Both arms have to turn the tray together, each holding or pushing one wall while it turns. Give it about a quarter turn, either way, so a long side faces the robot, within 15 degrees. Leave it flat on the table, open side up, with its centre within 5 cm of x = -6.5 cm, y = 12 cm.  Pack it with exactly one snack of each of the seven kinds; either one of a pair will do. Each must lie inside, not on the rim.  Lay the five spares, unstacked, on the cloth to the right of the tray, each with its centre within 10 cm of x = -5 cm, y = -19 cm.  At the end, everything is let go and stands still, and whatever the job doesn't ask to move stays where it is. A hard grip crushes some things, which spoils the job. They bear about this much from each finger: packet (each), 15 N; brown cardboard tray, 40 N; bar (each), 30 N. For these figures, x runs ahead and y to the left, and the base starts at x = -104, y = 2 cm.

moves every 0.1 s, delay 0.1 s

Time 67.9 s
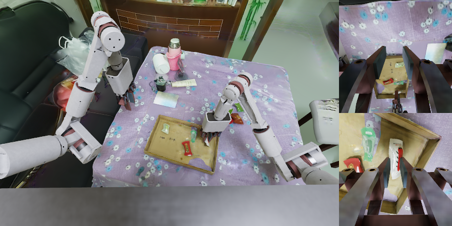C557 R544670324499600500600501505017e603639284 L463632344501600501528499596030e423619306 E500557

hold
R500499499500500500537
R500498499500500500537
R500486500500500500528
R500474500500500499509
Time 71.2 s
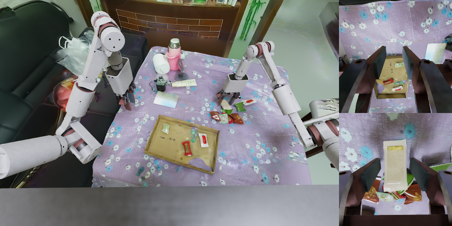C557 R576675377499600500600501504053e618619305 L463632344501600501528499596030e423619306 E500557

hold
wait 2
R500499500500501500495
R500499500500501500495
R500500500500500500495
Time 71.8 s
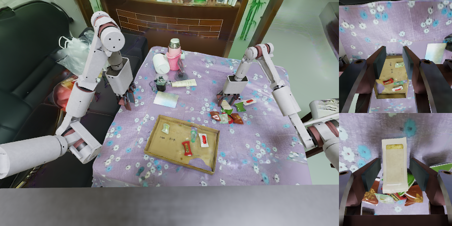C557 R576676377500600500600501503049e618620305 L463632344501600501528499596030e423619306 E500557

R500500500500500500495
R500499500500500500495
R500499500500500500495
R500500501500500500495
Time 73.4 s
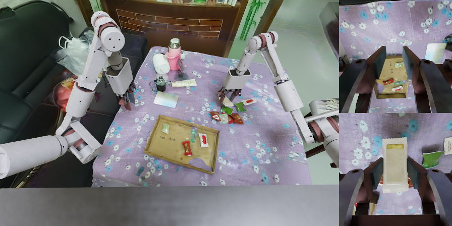C557 R571662372500600499599500510039e617617308 L463632344501600501528499596030e423619306 E500557

R462471473501491501500e473505503
R461470473501490501500
R463471472500490500500
R463471472500491500500
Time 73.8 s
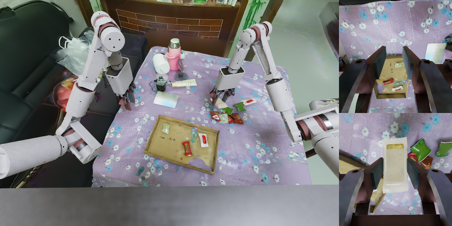C557 R556649360500600499597500524039e607617310 L463632344501600501528499596030e423619306 E500557

R463470473500491500500
R462470473501490500500e462496505
R462470473501490501500e458496504
R461471472500490501500
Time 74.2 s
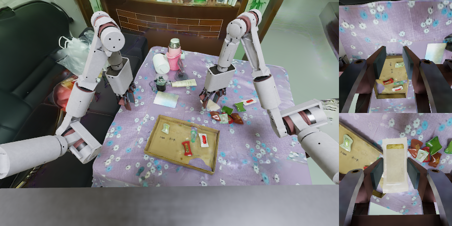C557 R540636346500600499592500538039e591614313 L463632344501600501528499596030e423619306 E500557

R462471472500491500500
R462470472500491500500
R462470472500490501500
R463470472501490501500
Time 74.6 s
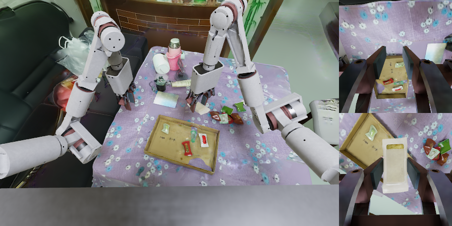C557 R526625336500600499587501549039e578610314 L463632344501600501528499596030e423619306 E500557

R478482484501494500500e471492498
R493494496e488498497
hold
hold
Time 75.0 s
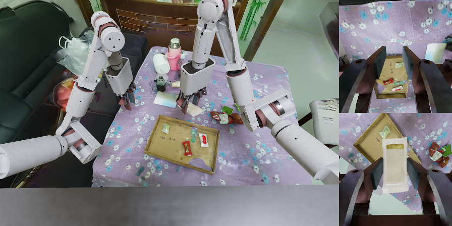C557 R519618331500600501583500555039e568607314 L463632344501600501528499596030e423619306 E500557

hold
R496512500e502507496
R486543499e506524484
R477578493499499500500e510542470
R474602483499497499500e514552458
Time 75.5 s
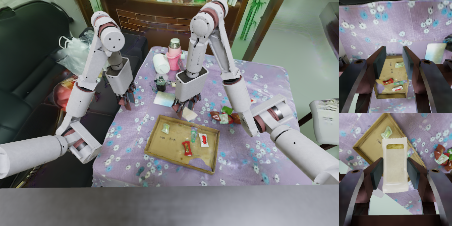C557 R512635330498600501583501556039e570616307 L463632344501600501528499596030e423619306 E500557

R476607471499496499500e514551452
R482593465499495499500e513542455
R490560473499496499500e509526469
R497524487e503510487
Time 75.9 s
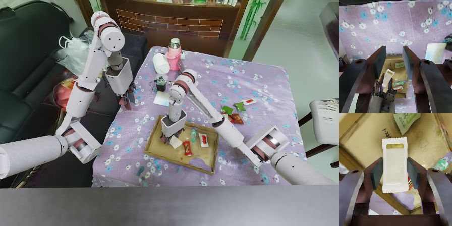C557 R505669320499600500580501560039e575632293 L463632344501600501528499596030e423619306 E500557

R499505497
hold
hold
hold
R500498500500500500529
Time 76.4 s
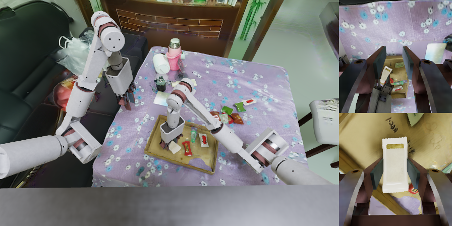C557 R504673318499600500579501561039e575634290 L463632344501600501528499596030e423619306 E500557

R500497500500500500529
R500486500499500500521
R500475500499500500505
R504463506500492501500
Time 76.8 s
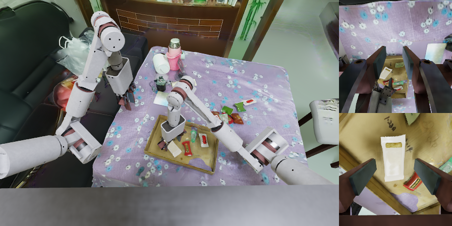C557 R505668318500600498580501561066e575631293 L463632344501600501528499596030e423619306 E500557

R509456510500484501500
R521461519501482500500
R530469526501482500500
R534473529501483500500
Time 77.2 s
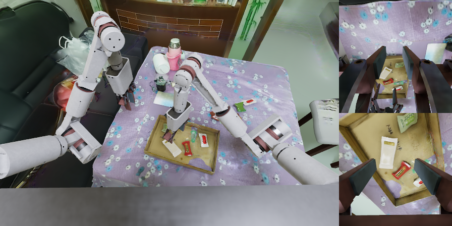C557 R511654323500600498563502577066e576625302 L463632344501600501528499596030e423619306 E500557

R535472529501483500500
R521483517500490500500
R506495506
hold
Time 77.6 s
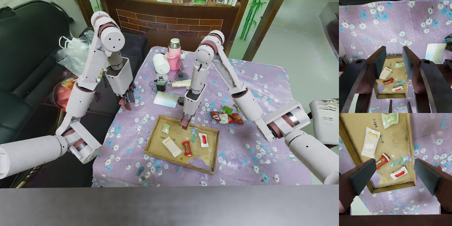C557 R521645332500600499548501588066e585618310 L463632344501600501528499596030e423619306 E500557

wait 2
R502501502e502500499
R507505508500498500500e507502499
R513510515500495501500e514503498
R521514522500493501500e520504497
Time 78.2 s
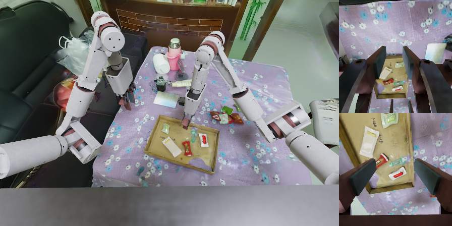C557 R523647335499600499543501590066e588619309 L463632344501600501528499596030e423619306 E500557

R529518527499491500500e524504496
R534521530499490500500e527504496
R539522531500490500500e529504494
R542522530500490500500e530504493
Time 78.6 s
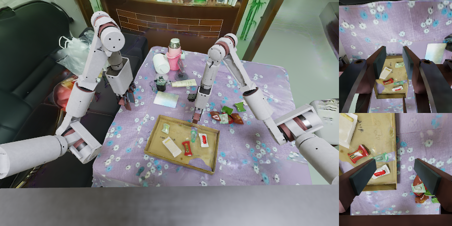C557 R536655347498600499528501596066e598621308 L463632344501600501528499596030e423619306 E500557

R543521528500490500500e529503493
R542519525501491499500e526503492
R538517520501493499500e522502493
R530513514500494499500e517501494
